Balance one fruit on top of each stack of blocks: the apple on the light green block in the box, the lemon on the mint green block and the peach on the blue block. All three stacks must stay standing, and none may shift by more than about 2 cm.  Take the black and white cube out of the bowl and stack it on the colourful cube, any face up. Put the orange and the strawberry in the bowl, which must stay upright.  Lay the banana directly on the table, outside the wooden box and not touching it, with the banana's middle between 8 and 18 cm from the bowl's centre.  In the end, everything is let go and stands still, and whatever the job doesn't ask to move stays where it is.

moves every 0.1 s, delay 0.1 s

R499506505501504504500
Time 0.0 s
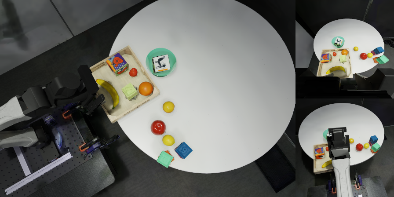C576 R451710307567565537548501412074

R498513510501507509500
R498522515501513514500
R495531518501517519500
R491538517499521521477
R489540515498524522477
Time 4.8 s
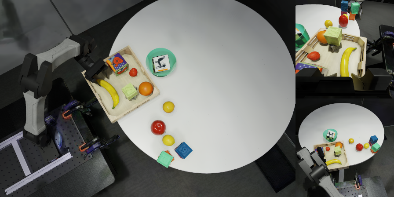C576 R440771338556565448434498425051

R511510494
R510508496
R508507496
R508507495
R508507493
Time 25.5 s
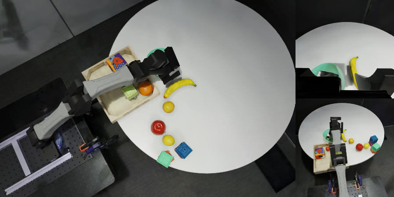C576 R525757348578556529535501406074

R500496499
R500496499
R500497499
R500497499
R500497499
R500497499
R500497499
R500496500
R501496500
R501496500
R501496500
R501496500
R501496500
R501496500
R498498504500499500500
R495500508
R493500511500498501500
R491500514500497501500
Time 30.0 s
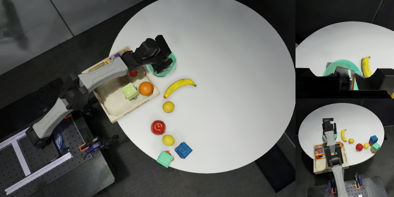C576 R516758362574557536544501410074

R500503499
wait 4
R502481501502500497500
R504464502503500495500
R504451502505500493500
R505439503506500491500
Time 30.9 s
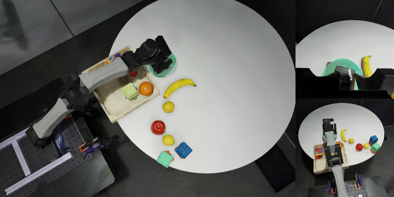C576 R516759362573558536544501410074

R496442500507503494500
R486446498507506498500
R477459495507509502500
R473475495505510505500
R478485496504509504500
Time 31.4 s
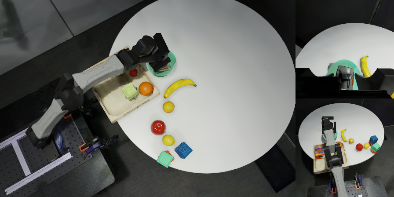C576 R512751362574557535539505408074

R486495495501506503500
R494496494500505501500
R498494494500503500500
R500494495500503499500
R500496496
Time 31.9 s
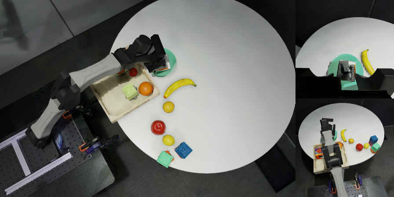C576 R508754361572561532535508407074

R500497496
R500500496499502500500
R500503496
R500506496
R500506496
R500506496
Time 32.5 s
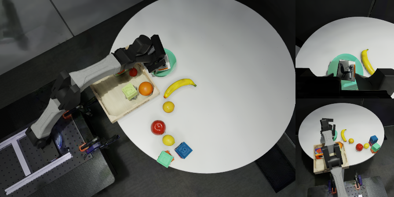C576 R507754361572562531534508406074

R501505497
R502501497
R502501498
R502500498
R502498499
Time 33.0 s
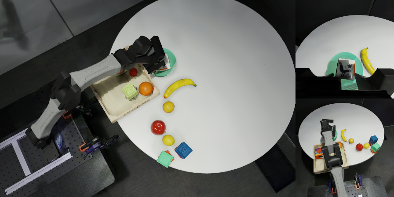C576 R507756360572563530533507406074

R503494501
R503494501
R502494501
R501495501
R500496500
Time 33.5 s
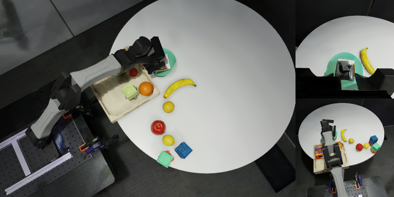C576 R507757360573562530533507406074

R500496500
R500496500
R500496500
R500496500
R500496500
R500497500
R500496500
R500497500
R500497500
R500497500
R500497500
R500497500
R500497500
R500497500
R498483499
R496470498501500499500
R508469491501499497500
R522473485501499495500
R534484483500498493500
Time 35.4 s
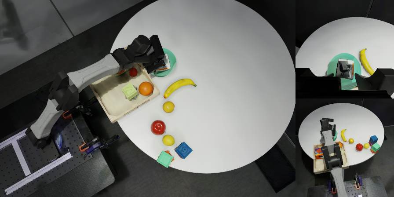C576 R507751360573561530533507406074

R541497478498497493500
R540509480497497493500
R534521486497496495500
R526531492496495497500
R520532495496495498500
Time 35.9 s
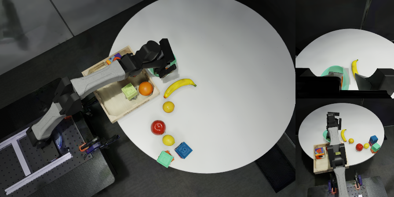C576 R522742350581551530532504405074

R513527500497495499500
R508525504498496500500
R506525506498496501500
R505527505498497501500
R503531504498498502500
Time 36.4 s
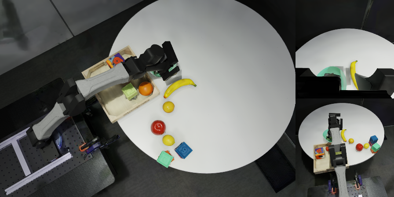C576 R525745349580551531535502406074

R502534503498498503500
R502536502497498503500
R501538502497498504500
R501537502497498504500
R501533502497498503500
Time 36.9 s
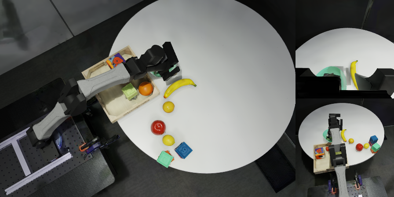C576 R525747350580551531535502406074

R501529502498498503500
R501526502498498502500
R501525502498498502500
R501525502498498502500
R500524502498498503500
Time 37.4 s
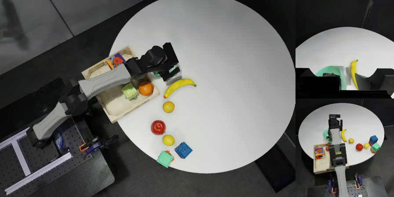C576 R525750350580552531535501406074

R500517501
R501505501
R501494500
R501490500
R500494499
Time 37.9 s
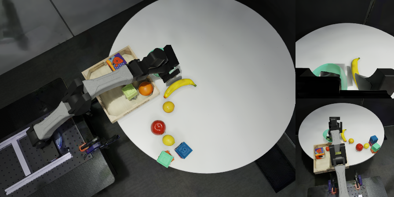C576 R525757350578555531537501407074

R500495499
R500495499
R500495499
R500496499
R499496499
R500496499
R500497499
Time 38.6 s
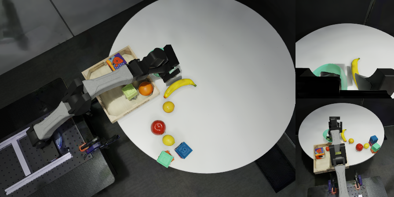C576 R525756350578555531537501407074

R500496499
R500496499
R500496499
R500496500
R500496500
R500496500
R500496500
R500497500
hold
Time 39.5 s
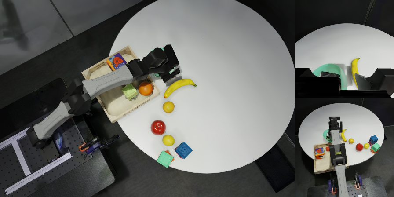C576 R525756350578555531537501407074

hold
R500503500
R499503500
R496503502499499501500
R492503505499499502500
R489505506498498503500
R487508506497498505500
R485510506497498505500
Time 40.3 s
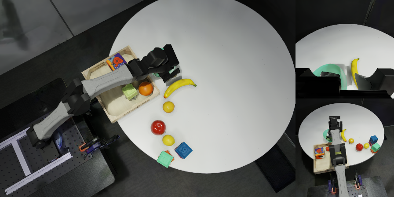C576 R525755350577555531537501407074

R484510508497497505500
R484507513498497504500
R484506515498496503500
R485504517498496502500
R486503517499496502500
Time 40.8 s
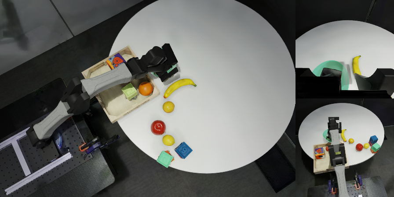C576 R522757351575559531538500408074

R487502517499496501500
R488502516499497501500
R489502516499497501500
R489504515499497501500
R491503513
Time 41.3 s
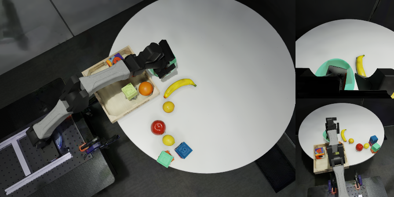C576 R518758356573560533541500409074

R492504513
R492504512500497501500
R492505512
R492506512
R491507513
